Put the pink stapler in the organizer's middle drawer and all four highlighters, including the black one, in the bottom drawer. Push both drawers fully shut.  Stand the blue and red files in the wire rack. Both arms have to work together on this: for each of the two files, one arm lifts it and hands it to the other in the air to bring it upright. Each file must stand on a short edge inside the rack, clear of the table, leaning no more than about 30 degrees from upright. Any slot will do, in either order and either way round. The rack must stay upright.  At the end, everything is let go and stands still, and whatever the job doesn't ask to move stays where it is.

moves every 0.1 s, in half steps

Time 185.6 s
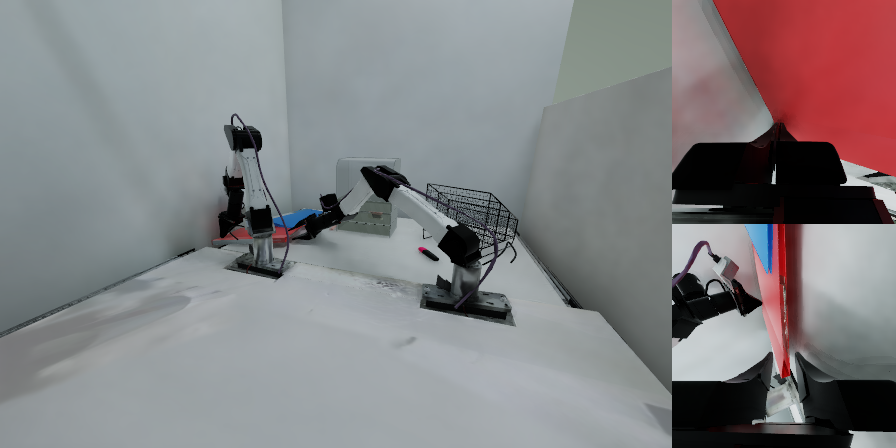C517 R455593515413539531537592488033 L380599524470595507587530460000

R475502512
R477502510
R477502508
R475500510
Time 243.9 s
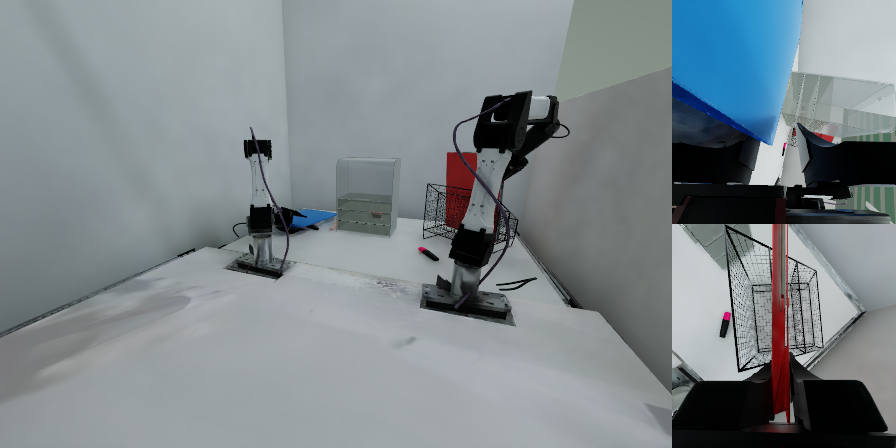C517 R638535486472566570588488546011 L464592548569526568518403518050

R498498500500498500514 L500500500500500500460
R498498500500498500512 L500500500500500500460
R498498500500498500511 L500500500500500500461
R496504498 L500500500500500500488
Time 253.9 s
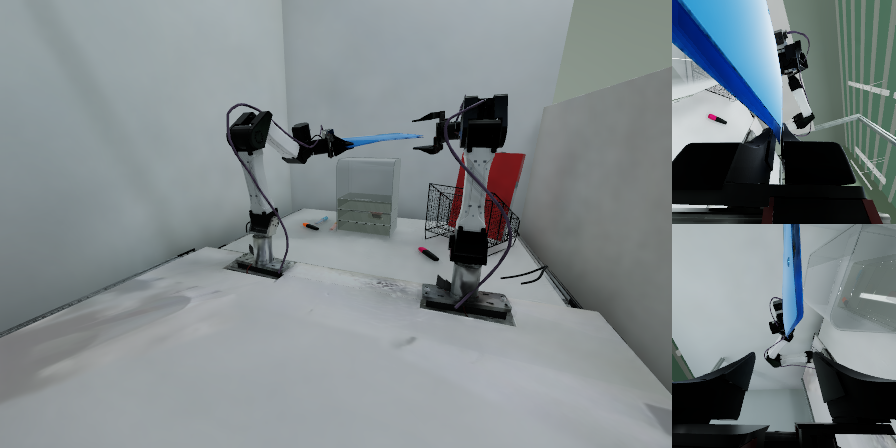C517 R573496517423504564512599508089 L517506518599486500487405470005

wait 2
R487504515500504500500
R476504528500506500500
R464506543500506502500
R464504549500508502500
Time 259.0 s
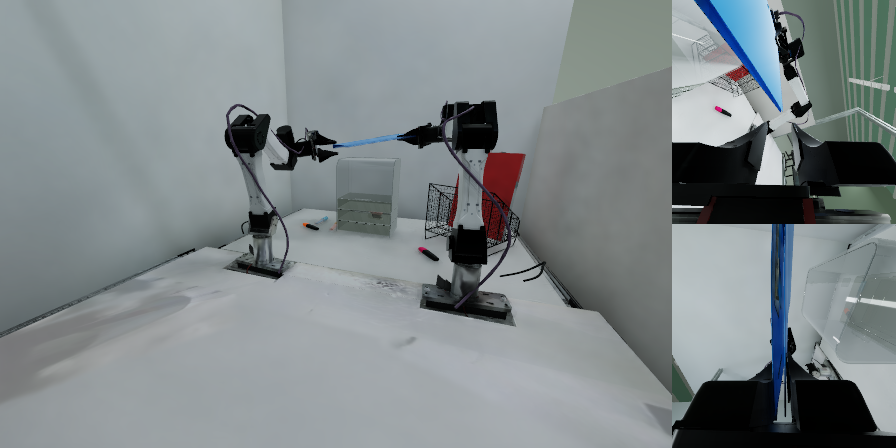C517 R562499531426504568512599506005 L502508516599485500486407467036

R500492498 L480504494494502501500
R500494500 L484502495494500501500
R500494500 L490502495492500501500
R500494502 L496504498492500501500
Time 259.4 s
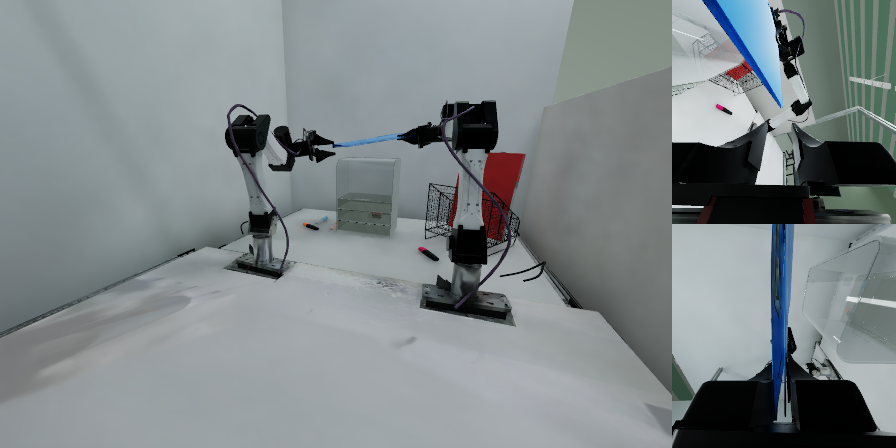C517 R562498531426504567512599507005 L499508515599485500486407467036

R500496502 L498502500492500499500
R500496502 L498502500492500499500
L498502502492500499500
L500504504492498501500
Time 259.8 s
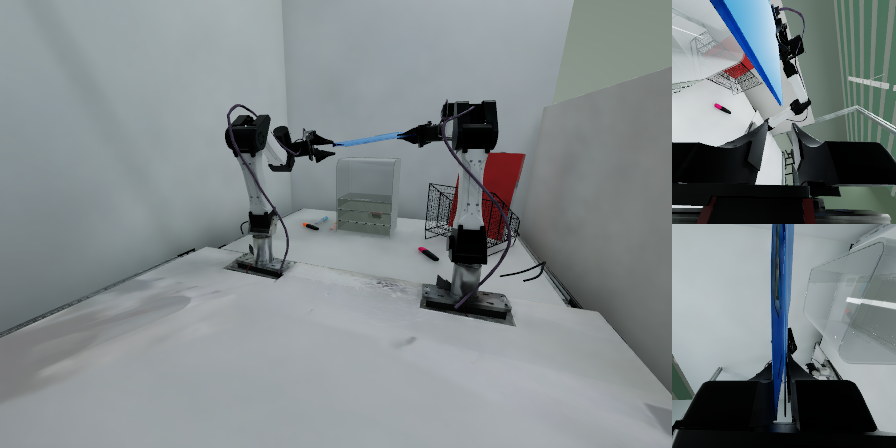C517 R562497531426504567512599508005 L499508515599485499486406468036

L500504504494498501500
L500504504
hold
hold
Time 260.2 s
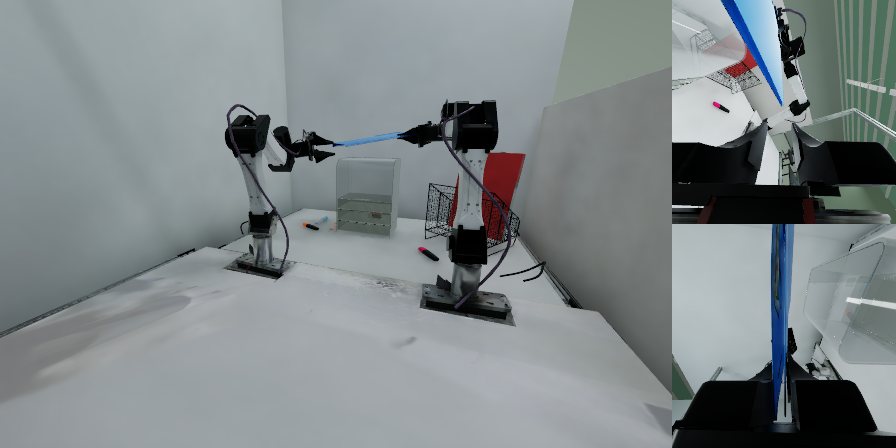C517 R562497531426504567512599508005 L499508515599486500486405471036

hold
hold
hold
hold
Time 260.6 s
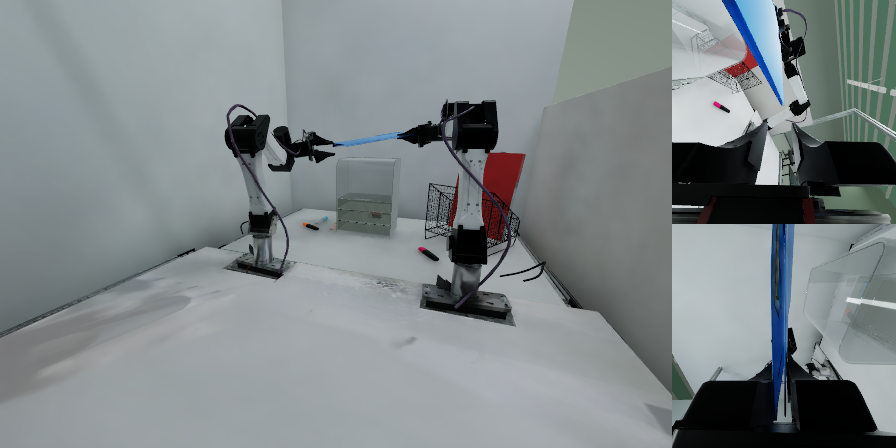C517 R562497531426504567512599508005 L499508515599486500487405471036

hold
R500492494506500495496
R499480488513500491496
R496458474526500482496
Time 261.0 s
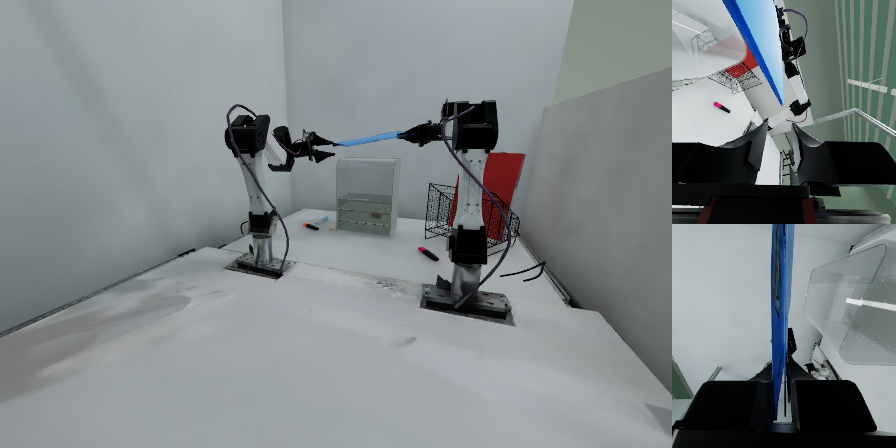C517 R562496531426503567513599510005 L499508515599486500487406470036

R493438461536500475496
R492422449545502470496
R490414445549502468496
R492422445549502466496 L506510500506496500500
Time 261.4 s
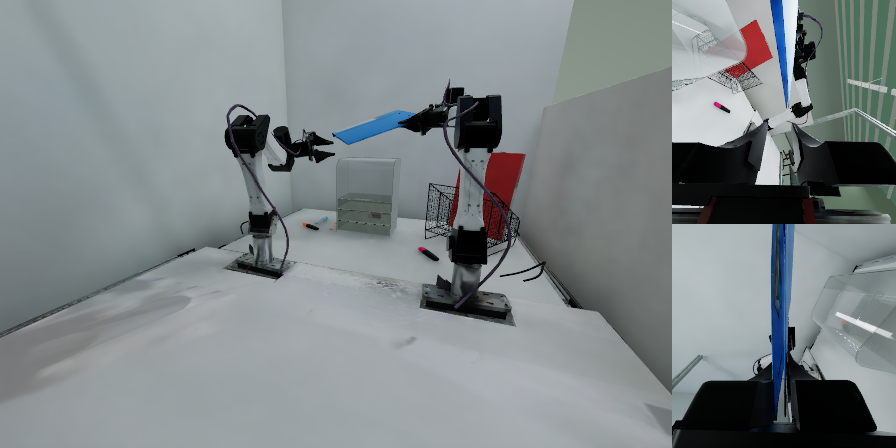C517 R561486525426499567523593528005 L499508515599486500487406470036

R496436452545504466496 L510522501512492503500
R500450456541506465496 L520546502523482508505
R501458458539506467496 L528564504531474511505
R504460456539508465496 L536578505537470513507
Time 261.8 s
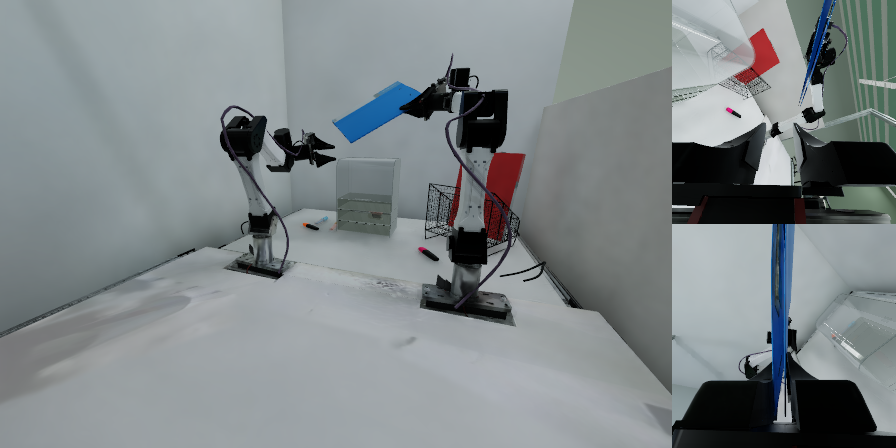C517 R560472515426493567539577551005 L501513514599488507492409459041

R506458454539508465496 L537588511541468515500
R508460452539510463496 L537592517543464518506
R512462453539512463496 L537592519545464520500
R518470453537514463496 L535590515546462522506
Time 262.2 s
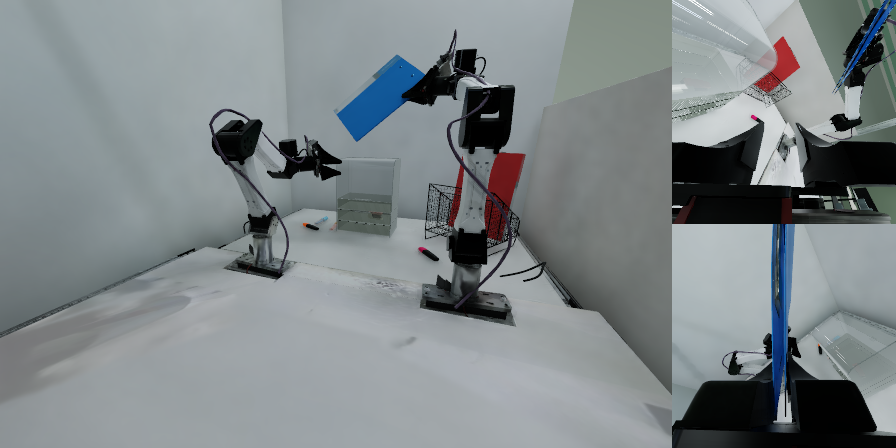C517 R559463506426490567551555566005 L506527514598493521506418444048

R522476458535514463496 L533584515546462522500
R525484460533516463496 L531582517546462524507
R529490462531518460496 L529578518544462526505
R531500462529518460496 L528574520542460530508
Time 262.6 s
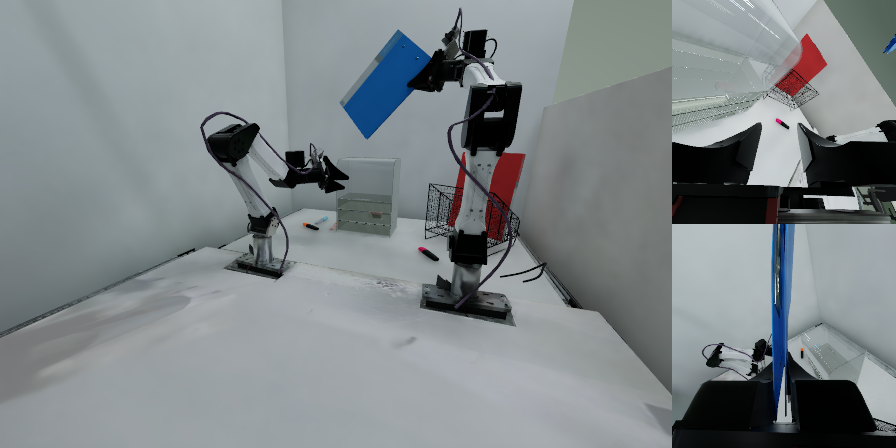C517 R561456497428488569563530571005 L511541514594500535526431433056

R535504465527520460496 L526574520542460532505
R539512465526522458496 L524572522537458533508
R543518467524522458496 L522574526533458535505
R547528470520524455496 L520570528531456537508
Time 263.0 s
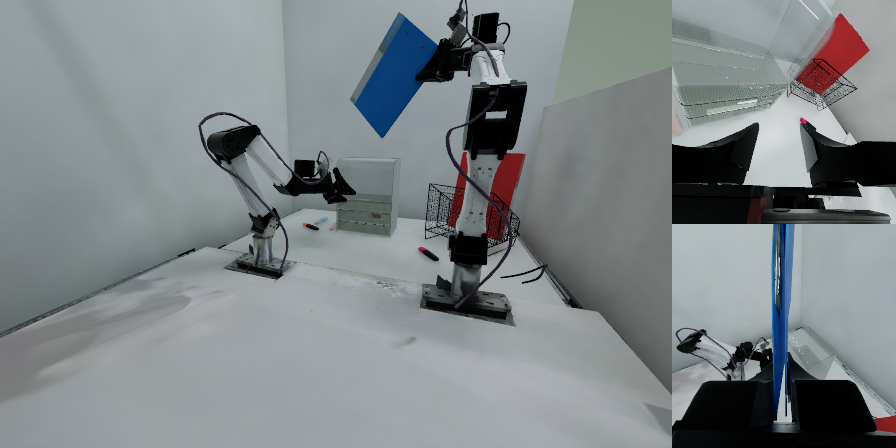C517 R565452488433489573573504568005 L515554514585511551548448430064

R551536470518524455496 L518562528529456535505
R554548472512526453496 L516556525527456534508
R556556473510526453496 L514554527525456534505
R560570473504528452496 L514550527523456534508
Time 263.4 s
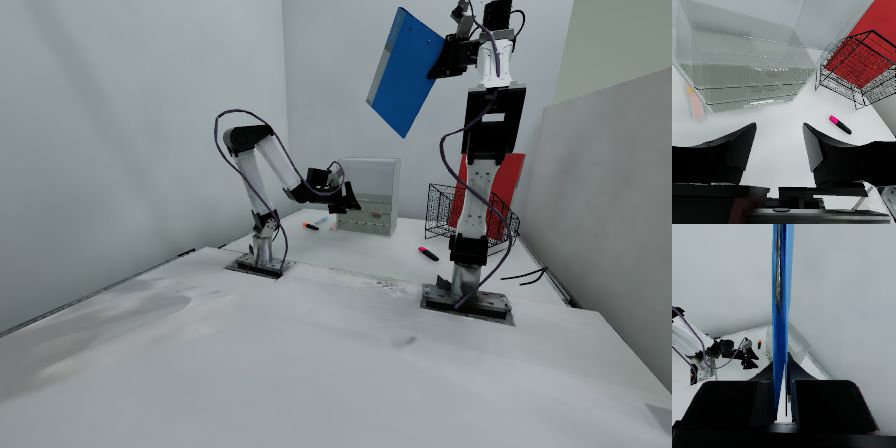C517 R572453480441493580579478556005 L517568515571524566570468436073

R562580473500528454496 L518542528521456532505
R566596473494528455496 L526530528522456528508
R570610476488526457496 L532522529522458524505
R557600493482518470496 L524506524519468514500
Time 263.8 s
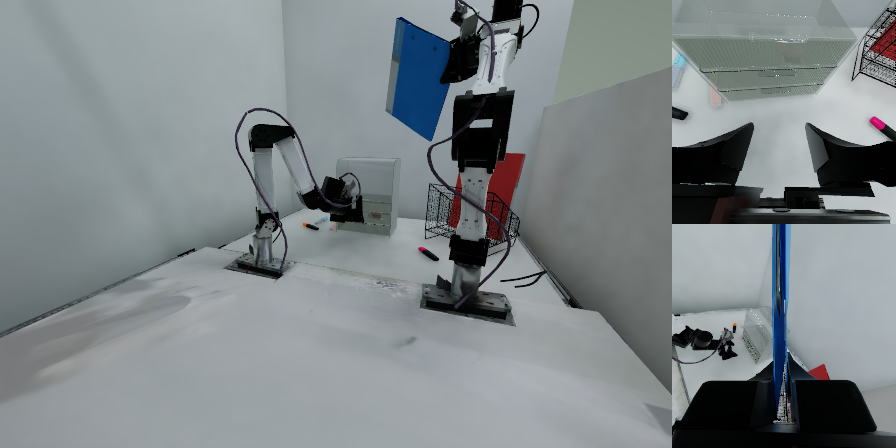C517 R579459471454500589579455541005 L519579516552533579585490448081

R553604492480516472496 L522510520517470513506
R549608486478516474496 L523512518515470513505
R547604488478514478496 L531512513513474511500
R550610480478516478496 L526508506507482507500
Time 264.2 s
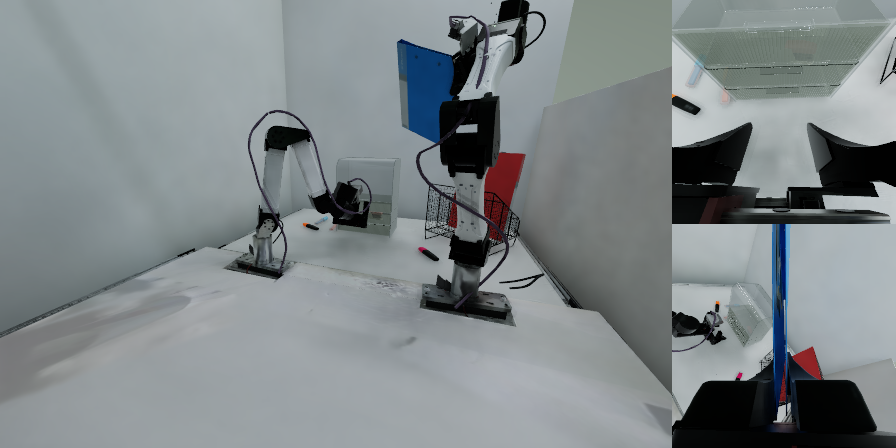C517 R584467467464509593575443535005 L520583518538532587591502459086

R542610473478514476496 L514500503504490500500
R541610471478514478496 L514492503502494496500
R535614467476512480496 L520490500503498492500
R531612466473510484496 L522492498501500492500
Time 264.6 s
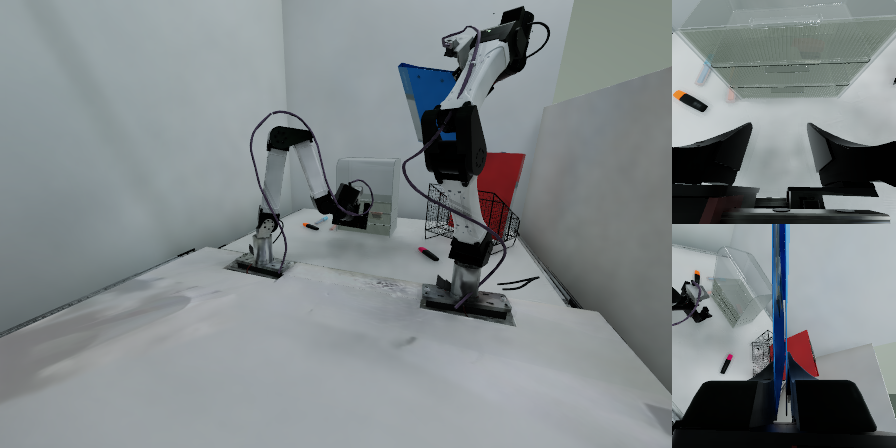C517 R589478460477518596568433529005 L519583519534531589593505463086

R527610468475508488496 L524492498501500492500
R518598473477504492496 L522492498501502492500
R519584490478498504496 L516496497500502494500
R520568502481492512496 L508498497
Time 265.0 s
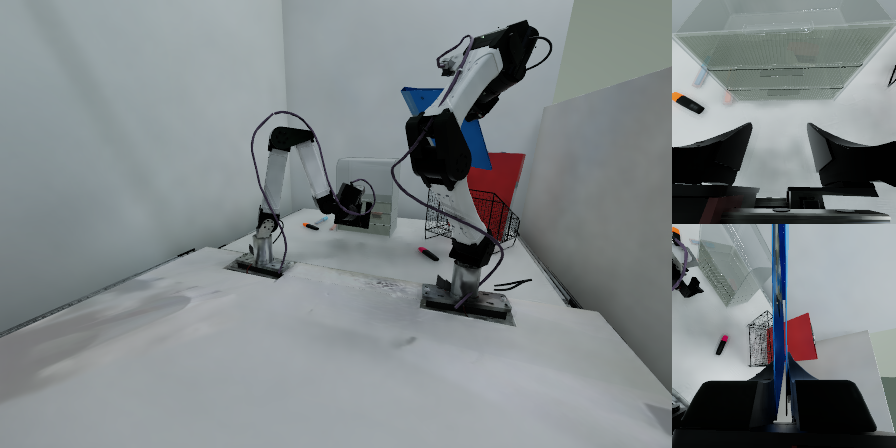C517 R592487455487527595563428529005 L521582519534530589593504463086

R523558512482492519496 L506498499
R525554516484492523496 L504498498
R521546518486490523496
R517542515488490523496
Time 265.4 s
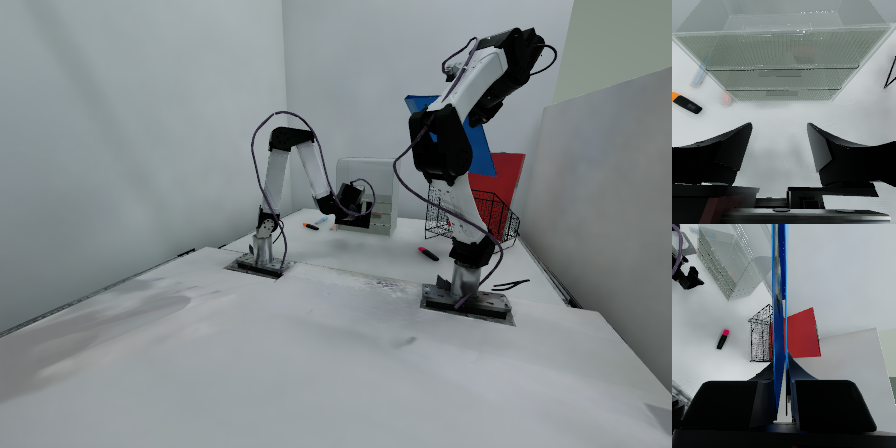C517 R596490456487532594564430533005 L522582519535529589593502463086

R515540513488492523496
R513538513490492523496
R507532511492492521496
R503528508494492520496
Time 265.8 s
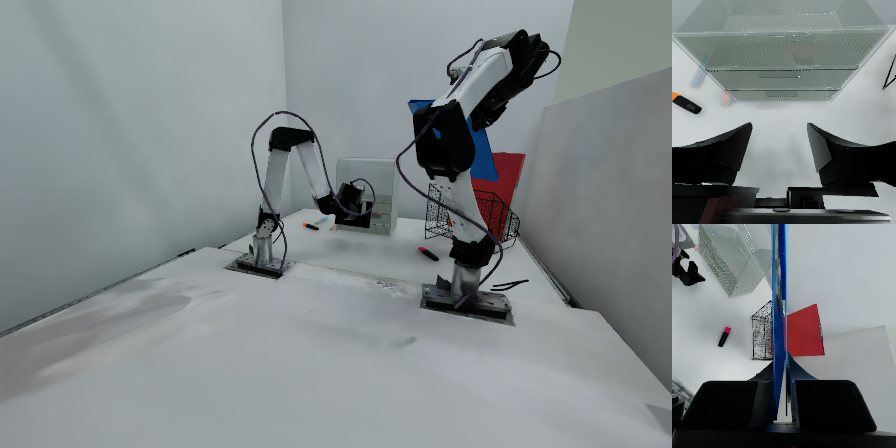C517 R599493457486535593565433535005 L522582519535529589593502463086

R499524508494492520496
R495522508496492520496
R495522508496492520496
R493520507496492520496
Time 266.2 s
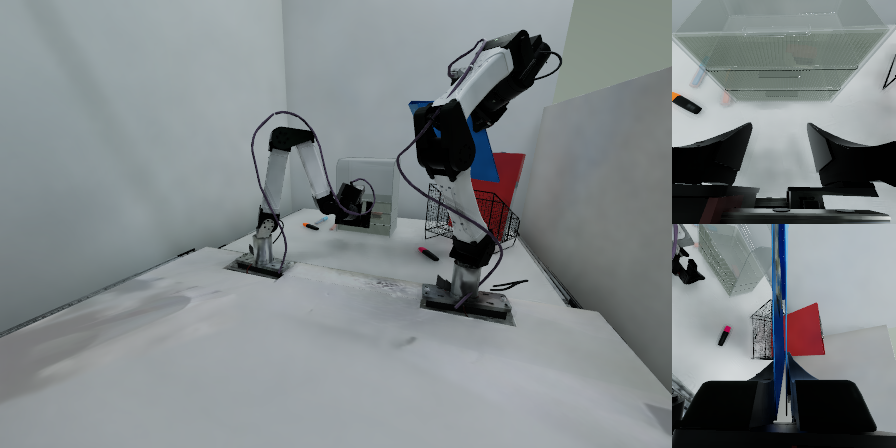C517 R599493457486535593565433535005 L522582519535529589593502463086

R493520507496492520496
R495518508496494520496
R496514506499494516496
R494508503499496510496
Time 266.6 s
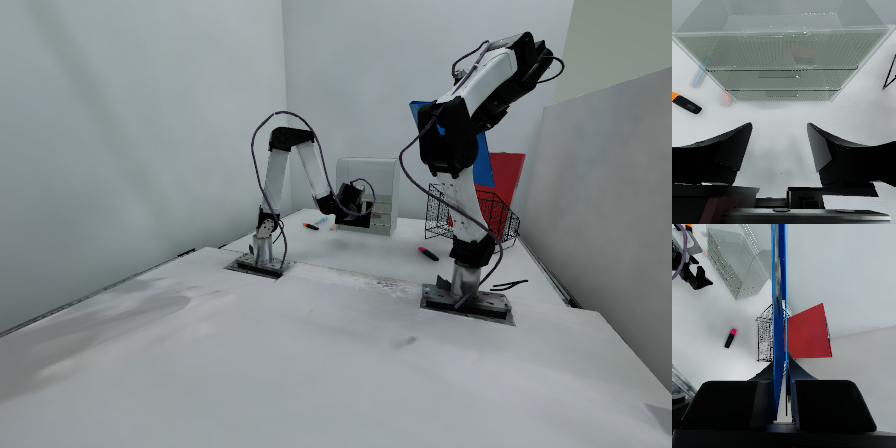C517 R599495458482536592569438538005 L522582519535529589593502463086

R492506499
R494504500
R496504500
hold
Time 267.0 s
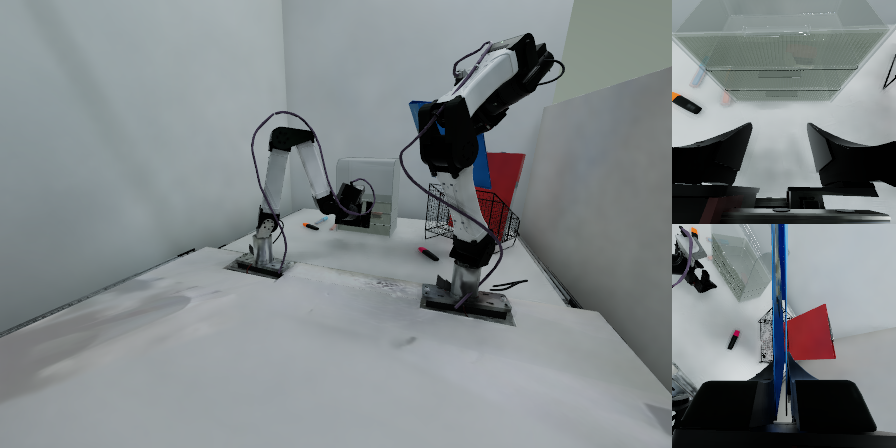C517 R599496458480535591570440539005 L522582519535529589593502463086

hold
hold
hold
hold
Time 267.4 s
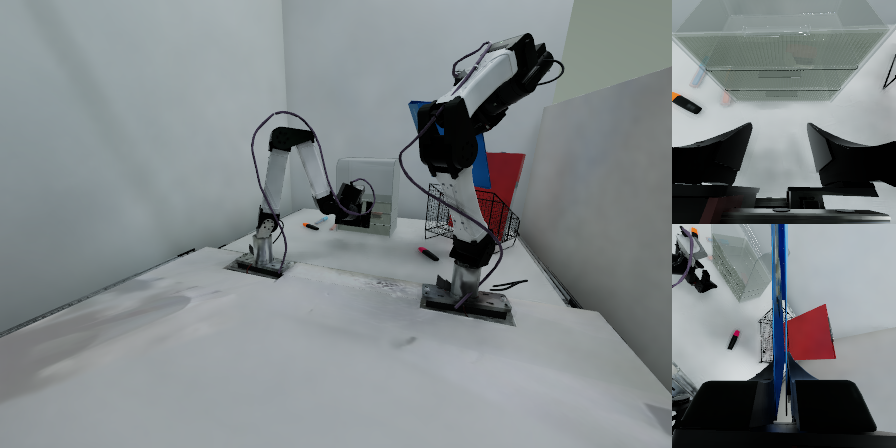C517 R598496458480535591570440539005 L522582519535529589593502463086

hold
hold
hold
hold
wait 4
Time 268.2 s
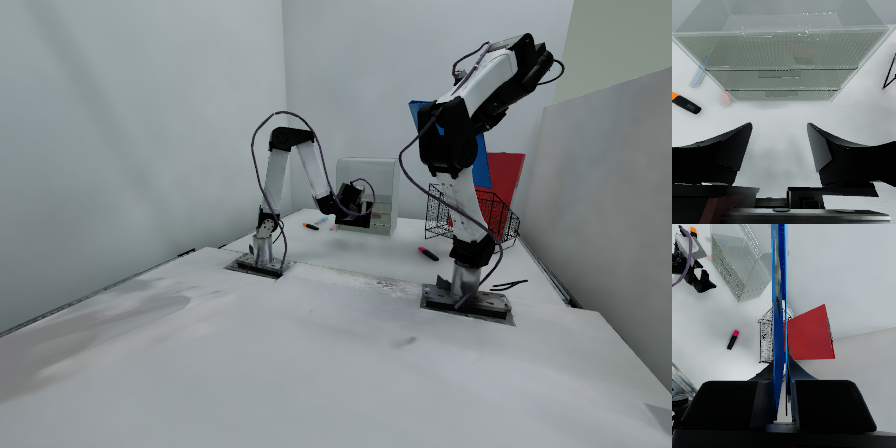C517 R598496458480535592570439538005 L522582519535529589593502463086

hold
R512508505498500502496 L505506512
R521514512496500506496 L510512525
R538528523491500511496 L522522550
R555540533489500517496 L536518571
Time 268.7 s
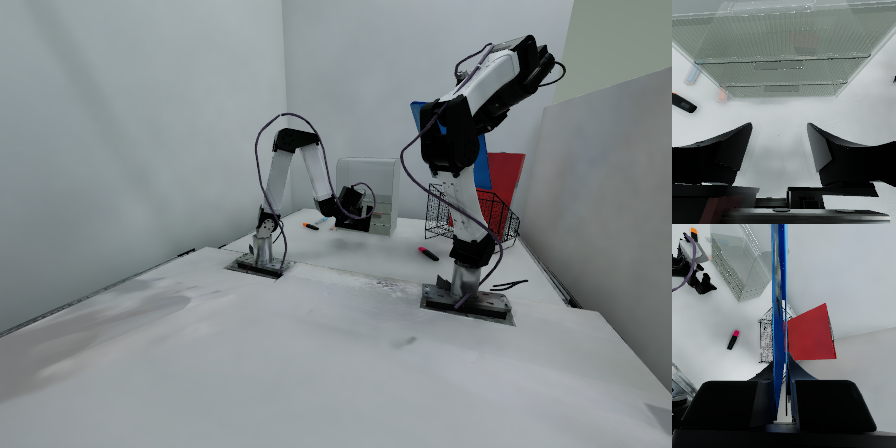C517 R600496459480535591570441539005 L522586519535532588592504462086

R548536528489500515496 L539500565503498492500
R548534524489502513496 L541488564505500492500
R541528519491500509496 L543480564505502492500
R535530511494500505496 L536480553507502493500
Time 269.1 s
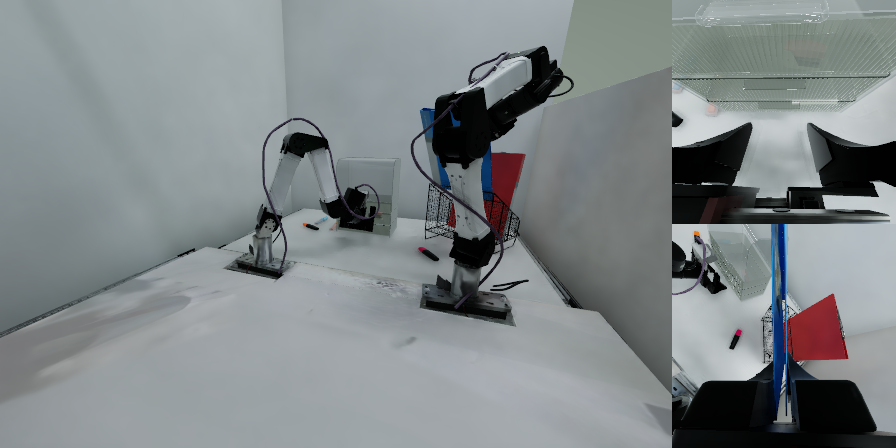C517 R608502464476538589576450542005 L526589528534533588593503463086

R534534507 L521484540504502496500
R532536507494500503496 L510484519504502498500
R529534508494500503496 L511482511504502496500
R531530517489500507496 L509480511504502496500
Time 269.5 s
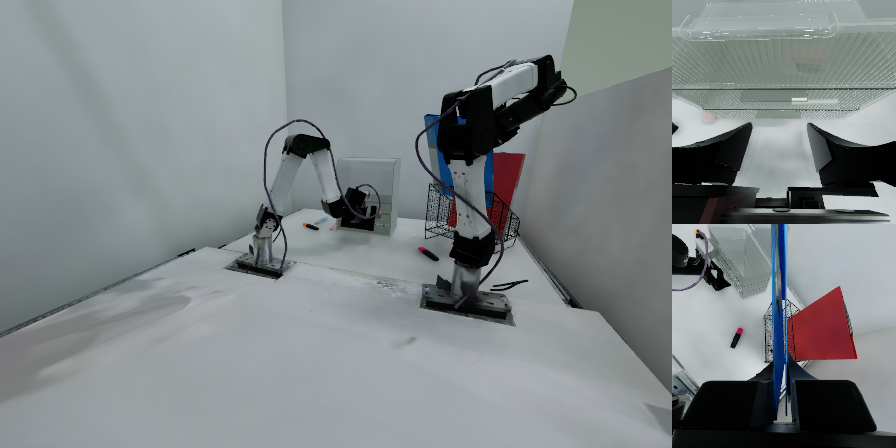C517 R612507466473540588578455544005 L528590532534533588593502463086

R530530521487500509496 L509480513506500497500
R530532523483500511496 L509480511504500496500
R526528522481500510496 L507482511504500496500
R526524522483500511496 L503488508
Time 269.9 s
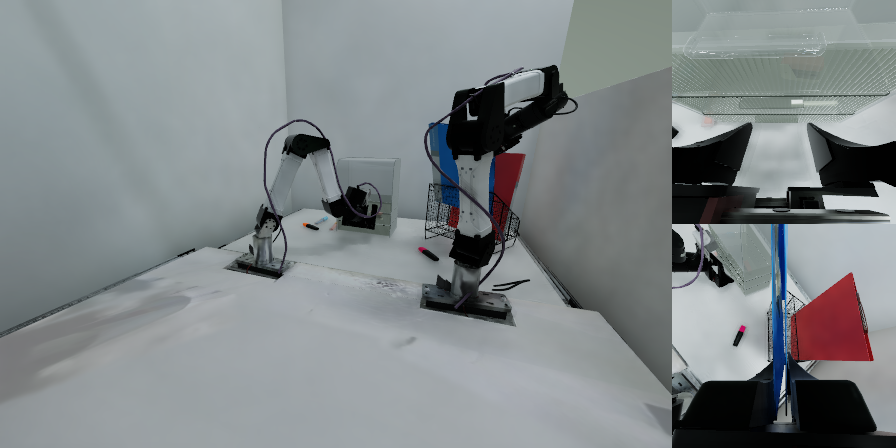C517 R616513469470544584580464548005 L529588533535531588593502462086

R526524522483500511496 L500494504
R526530522483500513496 L500496502
R528534522481500512496
R528540524481500514496
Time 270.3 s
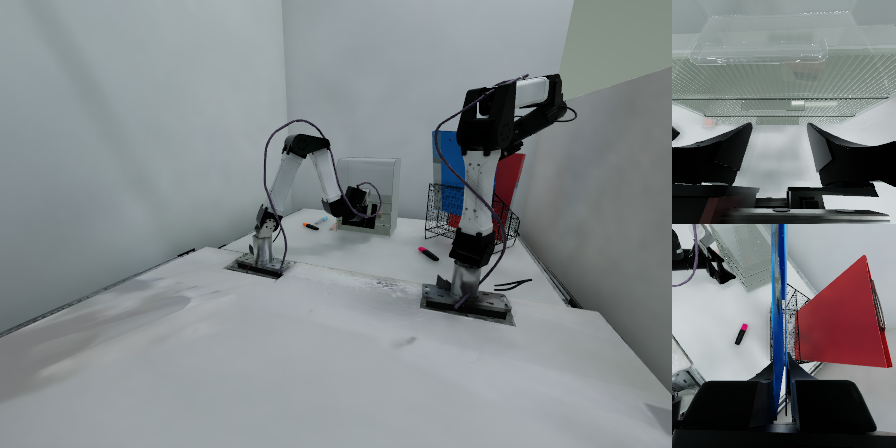C517 R622519474465549580582475551005 L529588533535530589593502462086

R530544525481498512496
R528548522483498513496
R526546520485496511496
R519536514489498507496
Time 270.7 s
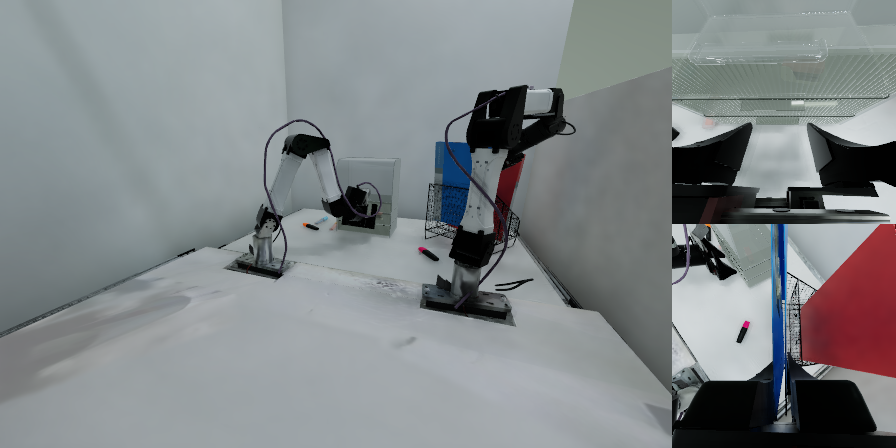C517 R626528478460553575583486554005 L529588533535530589593502462086

R515526511492496503496
R511518509494496501496
R509518507494496501496
R510516505496496502496
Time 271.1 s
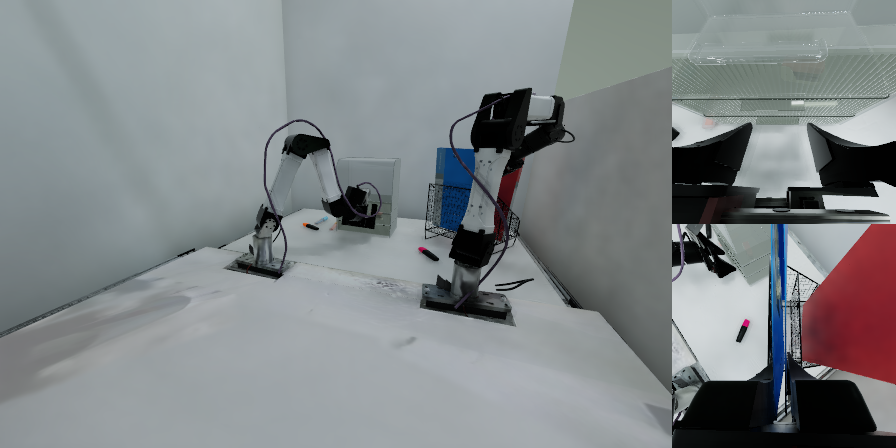C517 R628533480458554573583491555005 L529588533535530589593502462086

R508508503
R506506502498496500496
R506506502
R508508505496496500496
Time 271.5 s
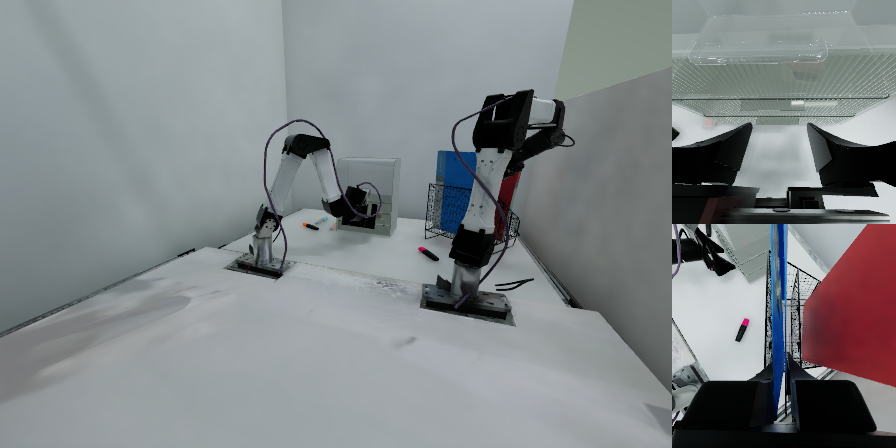C517 R629535481457554572583492556005 L529588533535530589593502462086

R508508505
R504502502
hold
hold
hold
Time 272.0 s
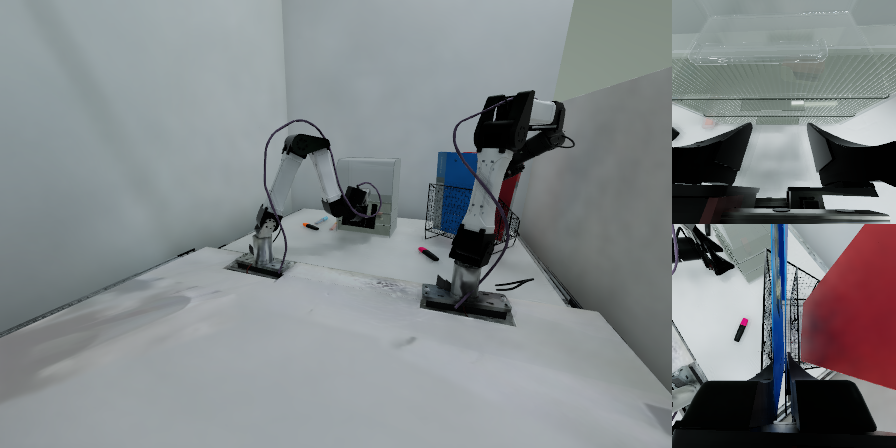C517 R630536482456554572583493556005 L529588533535530589593502462086

R500500498498496500534 L500498502
R500500498498496500534 L500498504
R496500496496498502529 L499498510500500500488
R493502491496500504500 L501496514500500500488
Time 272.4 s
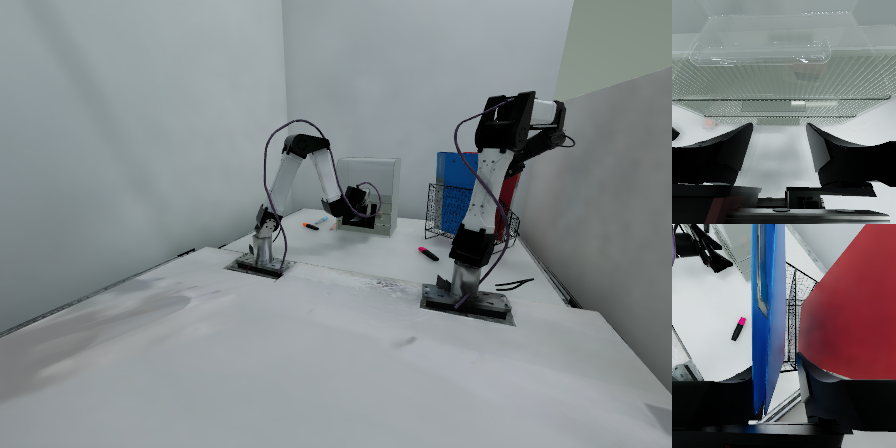C517 R631535482456554571581491557038 L529588534535531589593502463079

R499500484494506501500 L501496512500500500491
R508496477492512499500 L503496508
R523490462489526493500 L504498502500502500479
R535482447483538489500 L504500500500502500479
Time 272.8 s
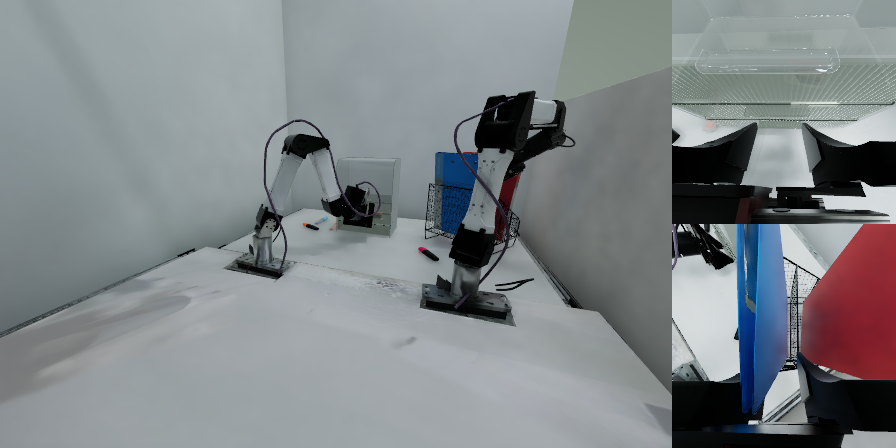C517 R631535480458556571583493555038 L529588535535530589593502463068

R546474432481548484500 L504498500502500500485
R550472428481554482500 L504498502502500500489
R518482427483544487500 L504498502502500500489
R486490427485534491500 L504498500500500500489
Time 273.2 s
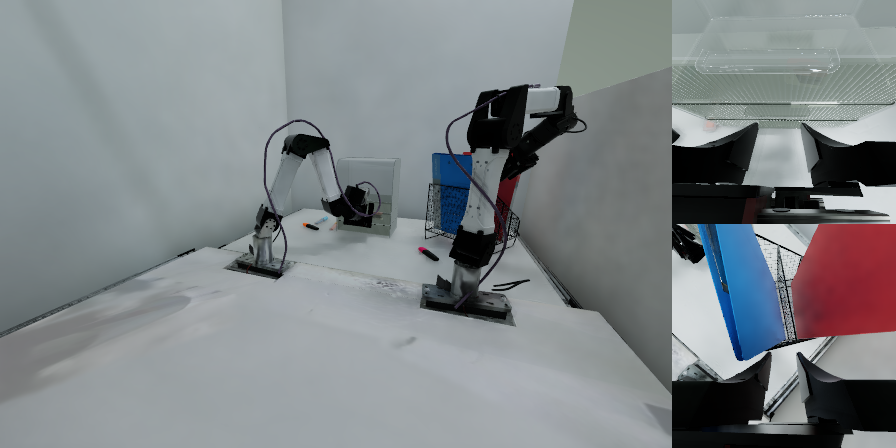C517 R634530471477564573592490538038 L529588535535530589593502463066

R467494435489524493500
R453494438491518493500 L500500496
R443498439490514497500 L499500490
R435504436490512501500 L497500486
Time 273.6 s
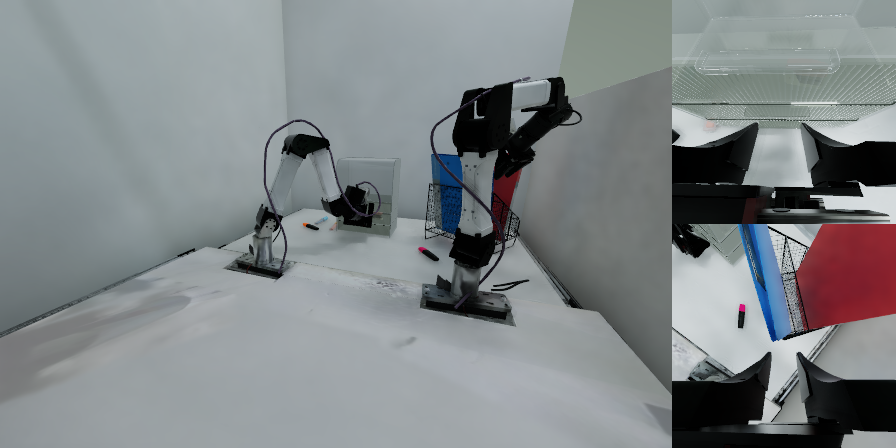C517 R627528464483566573593486534038 L529588535535530589593502463066

R429518438486514501500 L487500467
R427530442482516503500 L476502450502500500490
R426540444478518502500 L469502433
R429552456474520500506 L463504419
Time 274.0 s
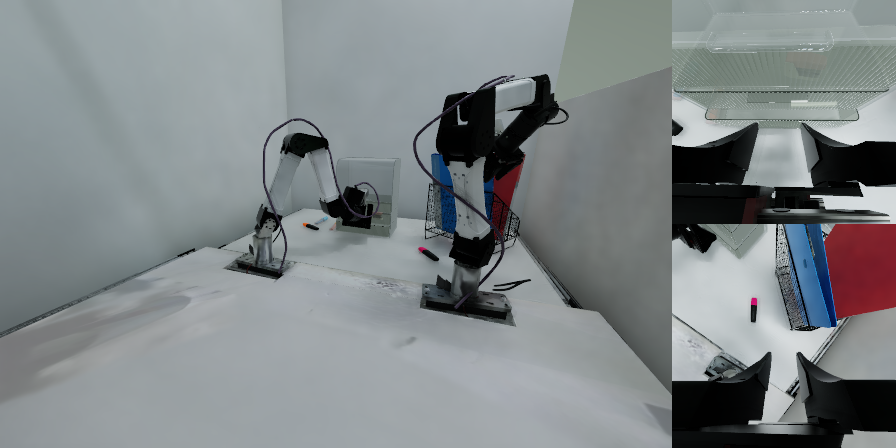C517 R613529455486571569594487532038 L527588530535530589593502463066

R435564466470522500506 L463504417504498500490
R444570475468524497505 L463504419
R462574493470526494500 L463504419
R477578508473528490500 L461504418502500498490
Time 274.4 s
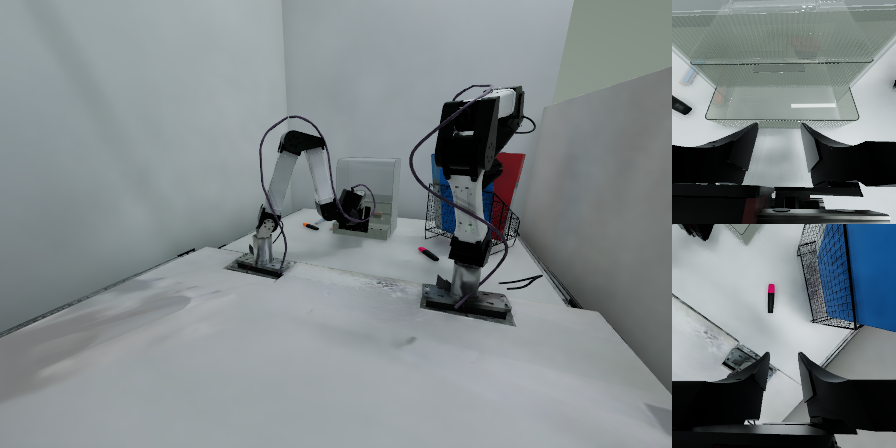C517 R599539451486581558594493534043 L523587520535529589593502463066

R486582521477530488500 L460506420
R493580534481530484500 L460506420502500498490
R498576544483530483500 L460506422
R500574550488528481500 L460506420502500498490
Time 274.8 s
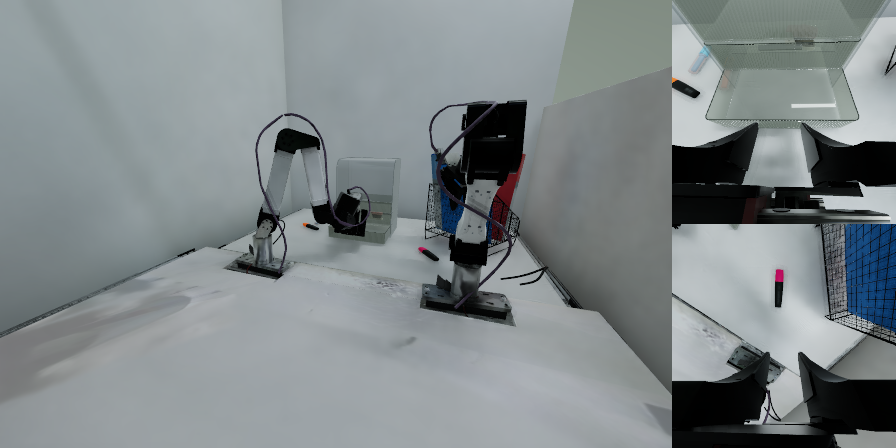C517 R592551453490588545594494533043 L518587509535527590593502463066

R499574558489528483500 L469506441
R499580560489526483500 L477506464
R497578564491524483500 L483506483
R495576566495522484505 L487506487
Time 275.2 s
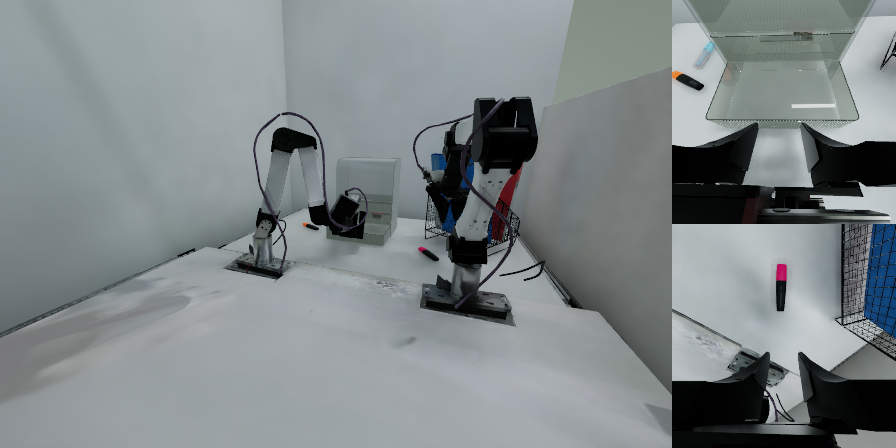C517 R588564459495594533595494532043 L517587505535526590593502464066

R493572566497520484505 L487506487
R493568564499520484500 L485506487
R500552552501518486500 L487506489
R500546544503516488500 L489506493
